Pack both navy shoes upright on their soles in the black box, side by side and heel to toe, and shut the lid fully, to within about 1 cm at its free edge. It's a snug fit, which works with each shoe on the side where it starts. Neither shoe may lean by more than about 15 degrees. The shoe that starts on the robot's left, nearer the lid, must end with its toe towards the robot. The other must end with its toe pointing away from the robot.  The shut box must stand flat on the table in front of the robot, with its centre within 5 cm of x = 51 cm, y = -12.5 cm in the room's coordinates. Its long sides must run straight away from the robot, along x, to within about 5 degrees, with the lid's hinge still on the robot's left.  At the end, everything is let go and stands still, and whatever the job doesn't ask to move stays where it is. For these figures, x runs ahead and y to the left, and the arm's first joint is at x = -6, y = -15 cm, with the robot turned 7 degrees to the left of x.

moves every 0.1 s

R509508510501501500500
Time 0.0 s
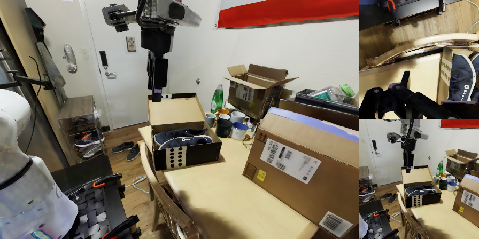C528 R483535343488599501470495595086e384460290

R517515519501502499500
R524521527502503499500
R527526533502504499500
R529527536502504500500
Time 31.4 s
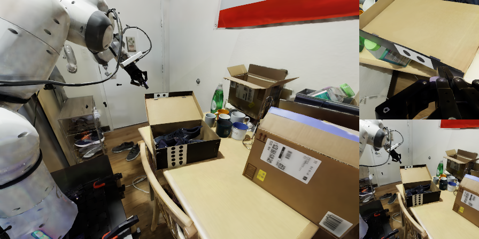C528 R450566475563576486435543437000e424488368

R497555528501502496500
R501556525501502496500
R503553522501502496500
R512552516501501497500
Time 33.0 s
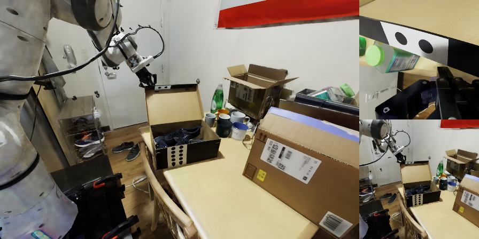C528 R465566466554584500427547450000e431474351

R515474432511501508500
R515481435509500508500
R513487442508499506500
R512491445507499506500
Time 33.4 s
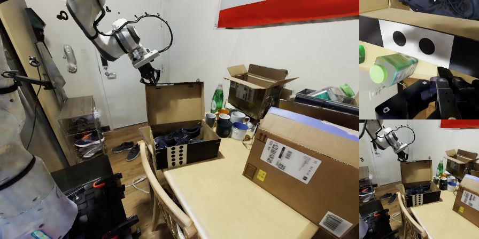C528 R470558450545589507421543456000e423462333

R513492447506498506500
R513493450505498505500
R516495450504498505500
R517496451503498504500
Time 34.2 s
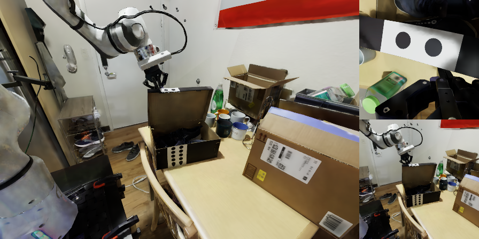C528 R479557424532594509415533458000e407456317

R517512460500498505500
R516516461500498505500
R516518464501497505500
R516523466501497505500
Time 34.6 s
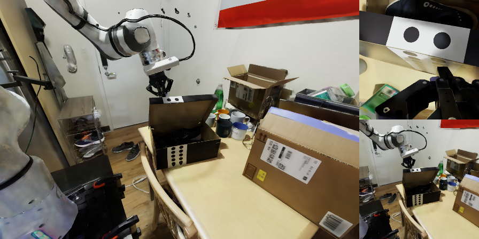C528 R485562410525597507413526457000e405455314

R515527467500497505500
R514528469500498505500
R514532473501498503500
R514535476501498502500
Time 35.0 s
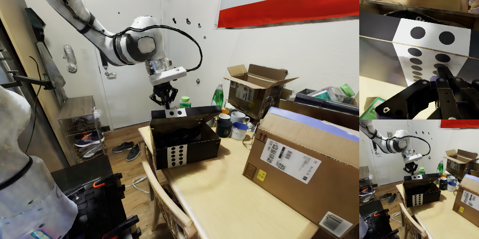C528 R489570399520598505412520457000e406455313

R513538479502497501500
R512543483502497501500
R512546485502497500500
R512546488
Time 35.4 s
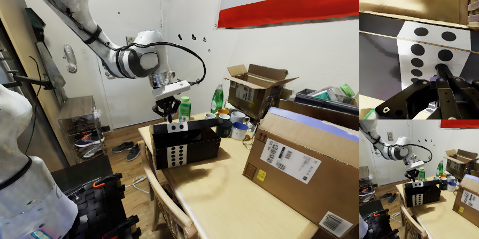C528 R492580392519598506412519458000e411456314

R511547491501497499500
R509545495501497499500
R507539498
R505535502
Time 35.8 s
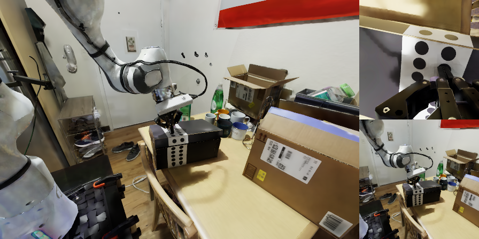C528 R494592388519598506412519456000e418457317

R504530504
R503526505
R502519506
R502517506
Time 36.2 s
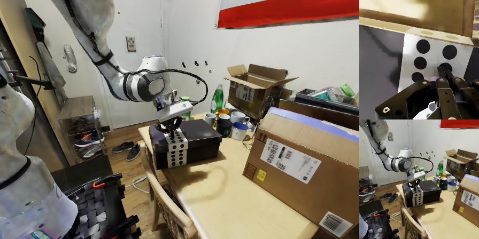C528 R495598387519598506412519456000e423458319

R502515506
R502515506
R502516505
R502516505
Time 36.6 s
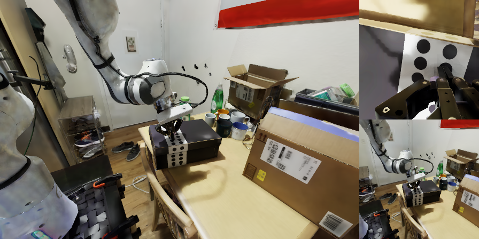C528 R495600387519598506412519456000e426458320

R502516506
R502513506
R501510507
R500510506
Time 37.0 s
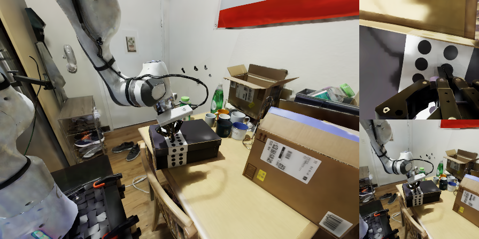C528 R495601387519598506413520456000e427459320

R500510506
R500510506
R500510506
R499510506
R499510505
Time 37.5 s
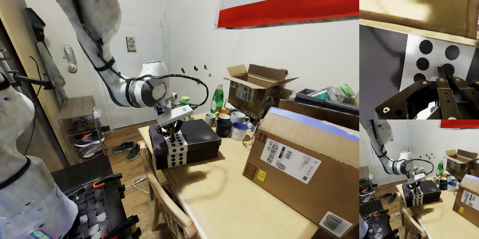C528 R496601387520598506413521456000e427459320

R499510505
R497496511500500501514
R496482517500501502505
R492483531500502503520
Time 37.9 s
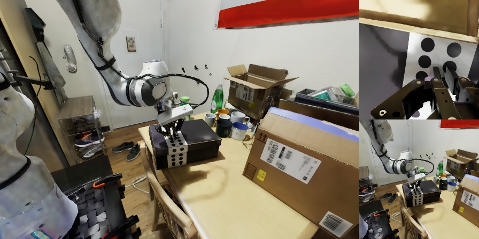C528 R496600389519598507412520458010e427459321

R489486542499502503511
R488491547498501503515
R487497551498503504522
R488502554499504505517
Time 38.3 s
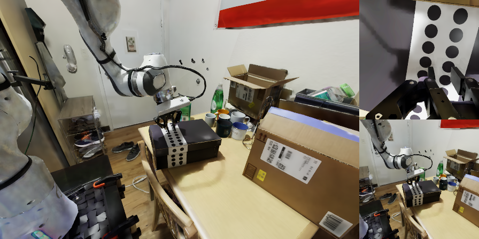C528 R492596400518598506411519459031e427459323

R489506554499504506514
R490507555499504506522
R490508556498505506518
R490508556498505506515
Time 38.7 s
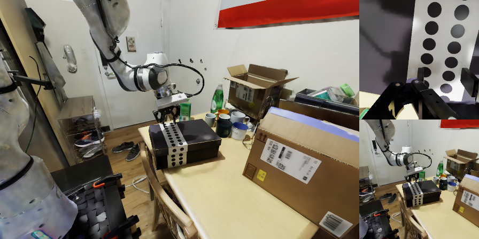C528 R489597414514599505409515462055e432463329

R489508557498505506523
R489508557498505505517
R489508556498504505515
R490517552498504505516
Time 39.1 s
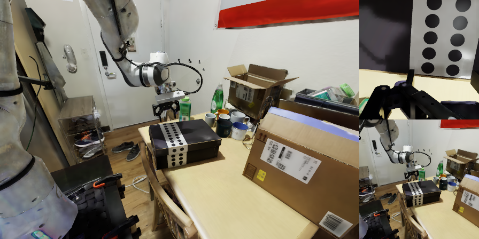C528 R486597428510599504407511466077e437467336

R491526549498504505511
R494526537498503504508
R498535522498502502500
R503542509
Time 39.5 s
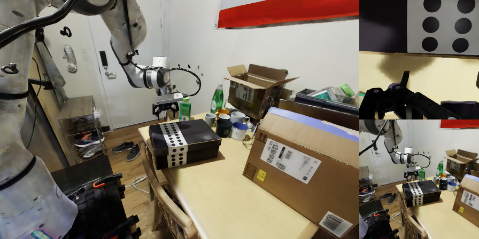C528 R483604437506600504405507468087e442473342

R507536495
R509527488
R513516480500498499500
R514507473500496499500
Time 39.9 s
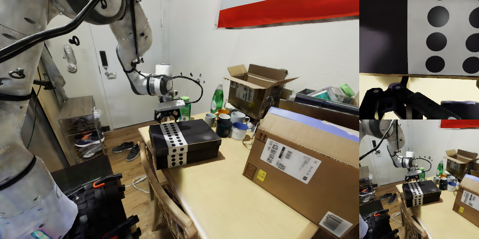C528 R486611434505600502405506469087e446476344

R516504466500494499500
R518502458499493499500
R518500454499492499500
R518499453499492499500
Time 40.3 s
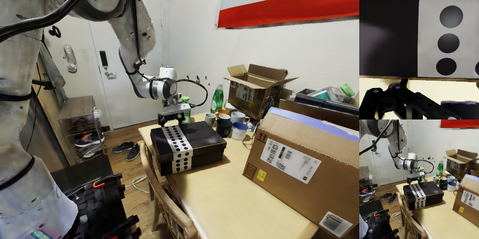C528 R493613425505600503406506465087e448475340

R517498454500492499500
R516497455500492499500
R514497458500492499500
R512497462500492499500
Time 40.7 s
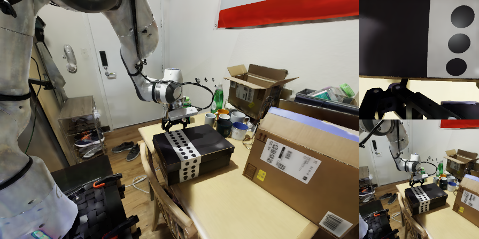C528 R500613414506600503409507460087e448473335

R509497468500493500500
R504497478500495500500
R502497482500496500500
R501497485500496500500
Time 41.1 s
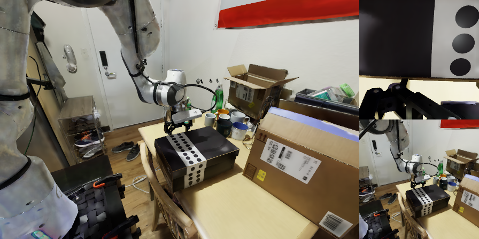C528 R503613408506600503410507457087e449472332

R501497485500496500500
R502497484500496500500
R503497484500496500500
R503497485500496500500
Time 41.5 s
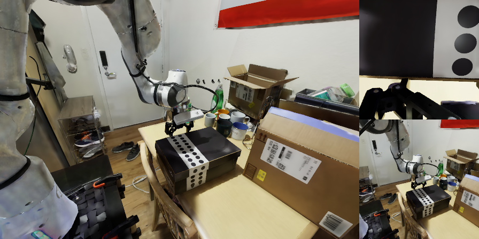C528 R504613406506600503411506455087e449471331

R503497485500496500500
R501497488500497500500
R499497490
R498497492
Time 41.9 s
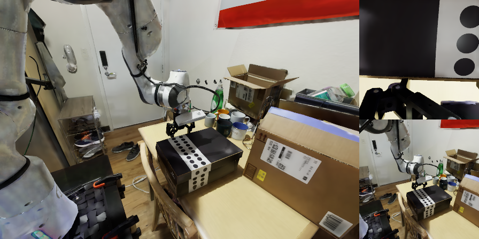C528 R505613404506600503411506454087e449471330

R497497493
R497498494
R497498494
R497498494
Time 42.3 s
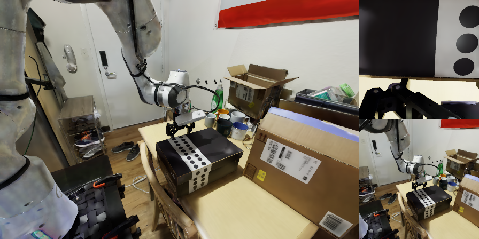C528 R505613403505600503412506453087e449471330

R497498495
R498498497
hold
hold
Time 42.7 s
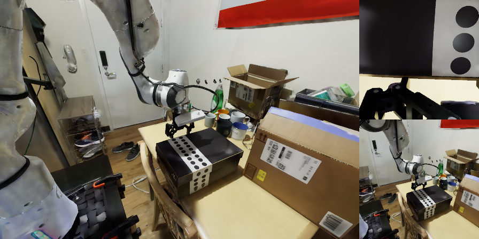C528 R505612402506600503412506452087e448470329

hold
R501501502
R501501502
R501501502
R501501502
R501501502
R501501502
R501501502
R501501502
R501501502
R501501502
R501501502
R501501502
R501501502
R501501502
R498492508
R494484515
R493466514
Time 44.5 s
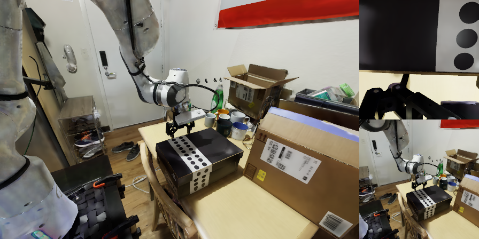C528 R505610404506600505412507453087e447469329

R491450509
R490435496
R490427484
R489425474497498499500
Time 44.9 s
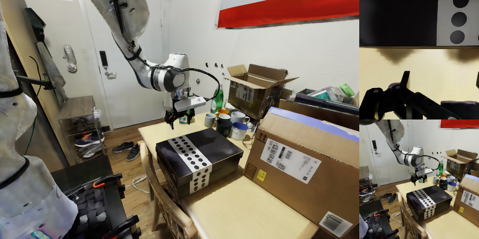C528 R504594407505600506411507454087e438464326

R487427468497498499500
R484430465497498499500
R482432464497498499500
R484453470498497499500
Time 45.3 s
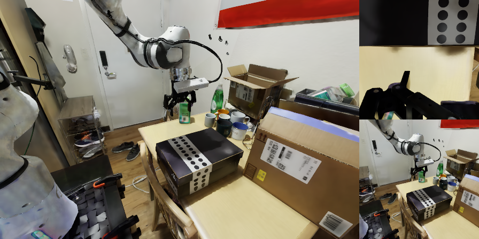C528 R503574401506600505411508455087e424458320

R486472477498497499500
R488491483498498500500
R490501487498498501500
R492503489498498501500
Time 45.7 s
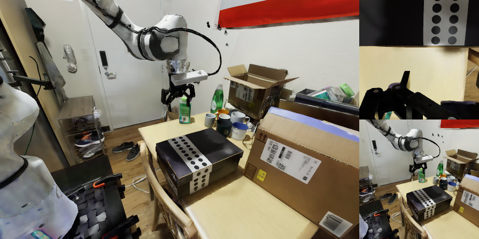C528 R502569398507600505412508454087e418457318

R494502490
R495500492
R496498495
R497497497
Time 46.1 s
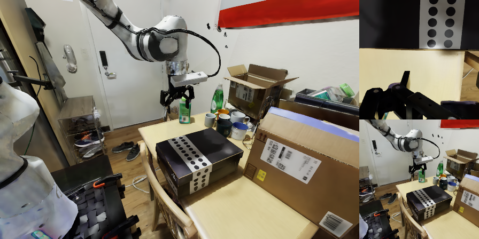C528 R501570396506600504412507452087e417456317

R498497499
R499498500
hold
hold
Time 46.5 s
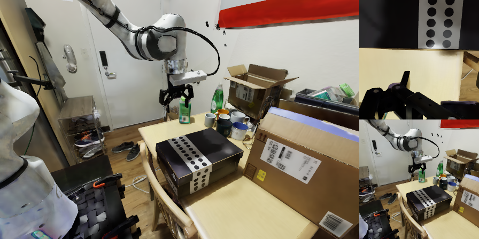C528 R500569396506600504412507452087e416456317

hold
hold
hold
R500501502
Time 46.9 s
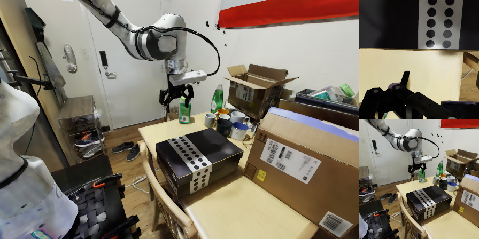C528 R500569396506600504412507452087e416456317

R500501502
R500501502
hold
hold
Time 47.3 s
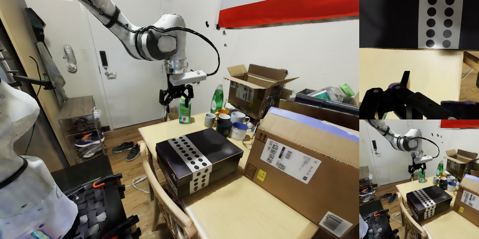C528 R500569396506600504412507452087e416456317

hold
hold
hold
hold
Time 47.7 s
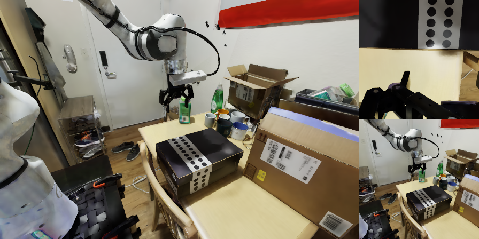C528 R500569396506600504412507452087e416456317

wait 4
R501499501
R501499501
R501499501
R501499501
done
